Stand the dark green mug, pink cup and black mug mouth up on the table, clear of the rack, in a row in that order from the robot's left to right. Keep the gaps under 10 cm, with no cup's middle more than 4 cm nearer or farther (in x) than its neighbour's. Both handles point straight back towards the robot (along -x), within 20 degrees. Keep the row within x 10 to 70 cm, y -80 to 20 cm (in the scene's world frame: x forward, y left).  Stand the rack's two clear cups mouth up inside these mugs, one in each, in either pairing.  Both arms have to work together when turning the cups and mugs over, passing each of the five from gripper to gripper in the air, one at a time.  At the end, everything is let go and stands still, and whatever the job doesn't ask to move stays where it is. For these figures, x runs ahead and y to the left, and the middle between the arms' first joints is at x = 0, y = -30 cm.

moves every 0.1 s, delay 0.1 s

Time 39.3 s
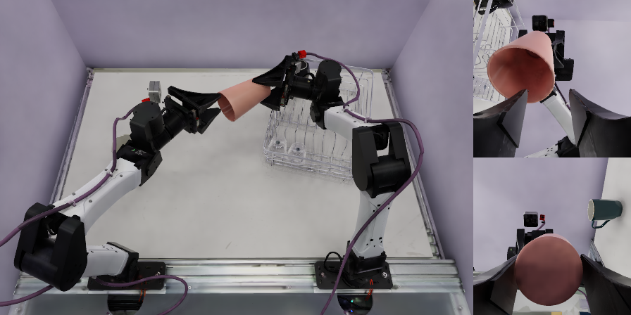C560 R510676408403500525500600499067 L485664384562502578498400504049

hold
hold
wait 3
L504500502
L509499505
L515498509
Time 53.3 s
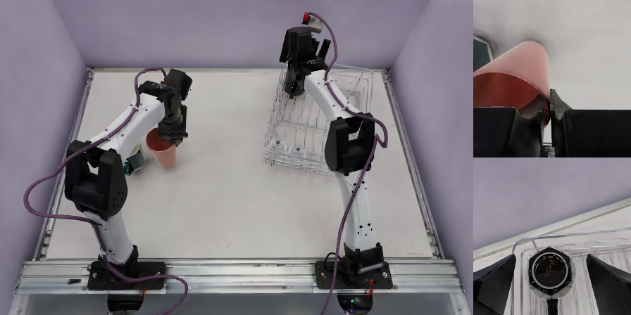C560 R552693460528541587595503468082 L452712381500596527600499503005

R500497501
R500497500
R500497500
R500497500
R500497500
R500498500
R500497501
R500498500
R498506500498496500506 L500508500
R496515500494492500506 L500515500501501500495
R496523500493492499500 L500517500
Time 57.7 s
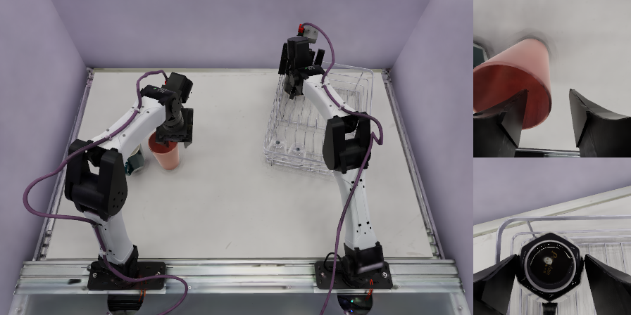C560 R551707460523550584597499475077 L453713382501596529600498503049

R507454473 L503455494500498494500
R509442471 L504459494501497491500
R510430472504501500490 L506464493502497490500
R507431484508501501490 L504472493502497491500
R505433494512501502490 L501474496503497493500
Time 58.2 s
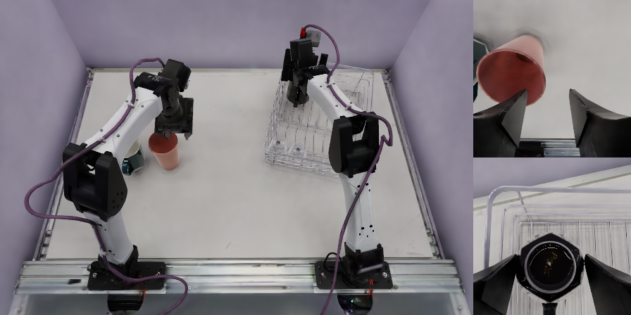C560 R552706450522559578597494477077 L455704382506595529600493502049

R503425497514501504490 L502472499504495491500
R504420493513500505490 L504470500505494488500
R503424494512500504490 L503472500505495489500
R503426498514501504490 L502473501505496492500
R505416499516501505490 L504472501506495490500
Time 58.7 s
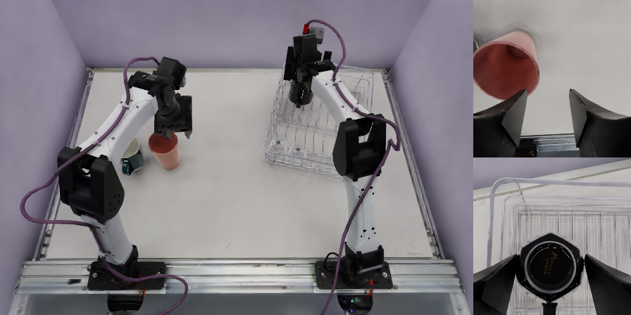C560 R553700446521561576597494478077 L457701381513594530599485505049

R504421502517502505490 L503476502505496492500
R504423504517502505490 L502477502505496493500
R504426507518502505490 L501479503505497495500
R504429508518502505490 L500480503505497495500
R502419501517501509490 L504475504507495490500
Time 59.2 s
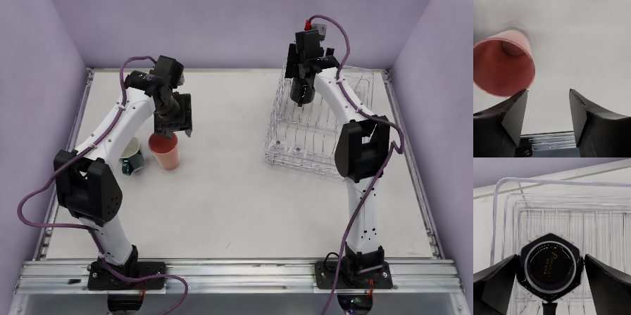C560 R553696444520563575598494479077 L458699380516594531598481506049

R502420501517501509490 L504475504507495490500
R501423501517501508490 L503477504506496492500
R499422495515500510490 L506478503506496489500
R498437495512500509490 L506484503504496490500
R491446490509497515490 L509479504506495486500
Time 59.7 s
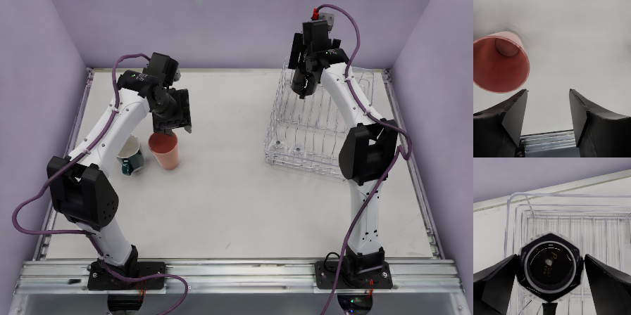C560 R553683442515560579598501480077 L459694381523590536596472509049

R485451486508495520490 L511475503507494483500
R478455482506493525490 L514475502507494479500
R473459480506491528490 L515476502507493477500
R470466479504490529490 L517479502507493477500
R468472479503490530490 L518481504507493476500
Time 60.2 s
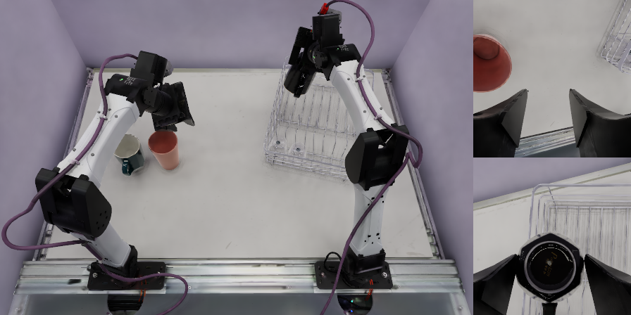C560 R549678437498563578597520486077 L462687381536583543588455512049

R466473481504490531490 L519481505508494476500
R465471482505489531490 L519479506508493475500
R464466484506489532490 L518478507509493475500
R463460486508489533490 L519476507510493475500
R463458487509489534490 L519476508510494475500
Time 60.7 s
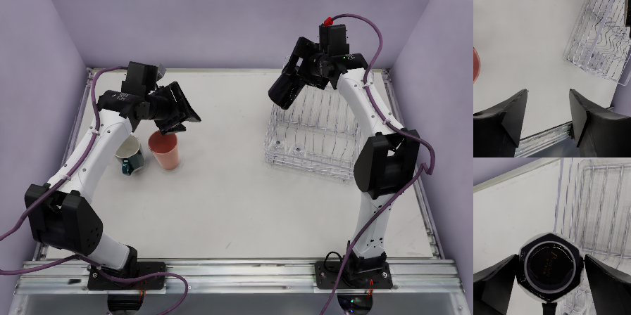C560 R541682428472566570588547491077 L468684381551569552573434516049

R463460485508489534490 L518475508510494475500
R463461484508488534490 L518474509510494475500
R463460484508488534490 L517474508510494475500
R463460483508487534490 L517472508511494475500
R463458482508487534490 L517471508511494474500
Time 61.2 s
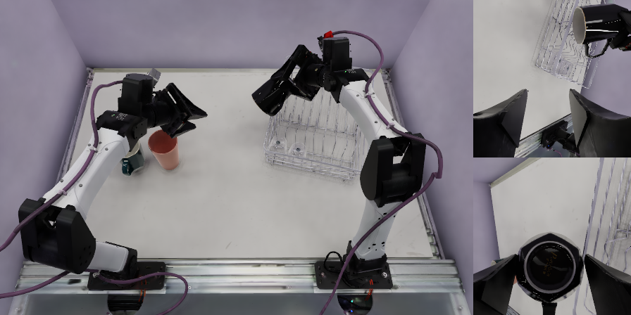C560 R532684421447556563569572494077 L473680382561551561553417516049

R464457481508487534490 L518470507511494474500
R464457479508486534490 L519469506511494474500
R463456478508486534490 L519469505512494475500
R464455476508485534490 L520468504512495475500
R471454481510488527490 L514471504511496481500
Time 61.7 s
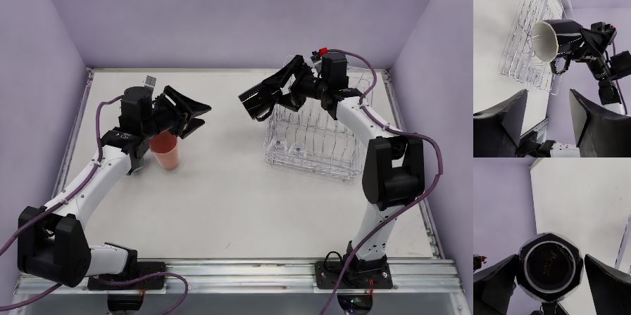C560 R523686416427539556543590494077 L478676383565529570528405514049

R471455479510487525490 L511471506510495482500
R473457480510488523490 L509472505510495484500
R475463479508488523490 L509476503509495484500
R480470481507490518490 L507481501508496488500
R482474483506491516490 L505481502507496489500
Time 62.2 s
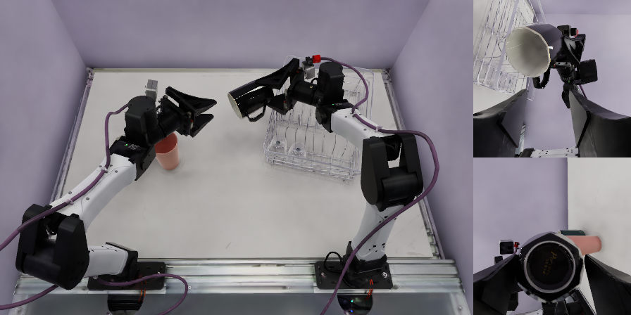C560 R516682411416518551520598498077 L482671384566513574510401508049

R484479485506492514490 L504481502507496490500
R485484486505492513490 L505483501507497490500
R485488486504492512490 L505486501506497491500
R485491487503492511490 L505488501506497491500
R486492487502493511490 L505488501505497492500
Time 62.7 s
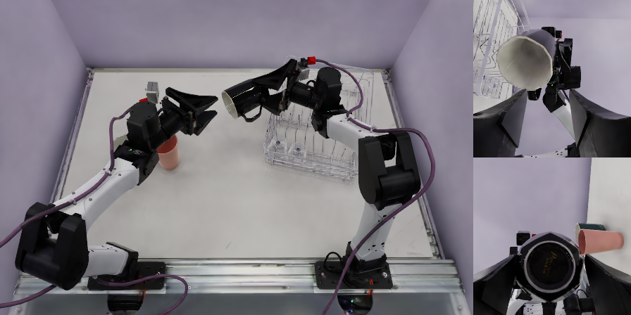C560 R512678409412506546507600500077 L483667385564504577501400504049

R488491488503494510490 L504491501504497493500
R491492490503495508490 L503493502503498495500
R493492492503496506490 L502496502503498496500
R495492493503497504490 L502498502502499498500
R495493493503498503490 L502500501
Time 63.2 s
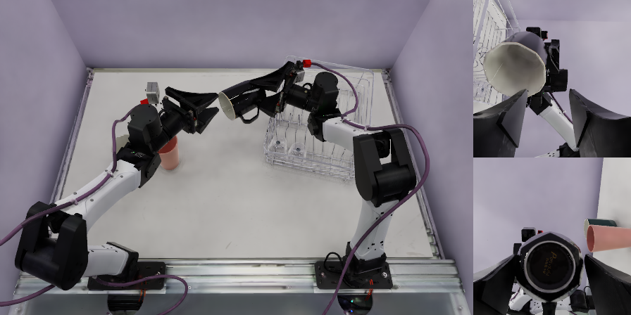C560 R510678407410501543501600500077 L484664385562498578495400501049

R495495494503498503490 L502501501
R496495494503498503490 L502502501
R497495496503498502490 L502503501
R499496498 L501503501
hold
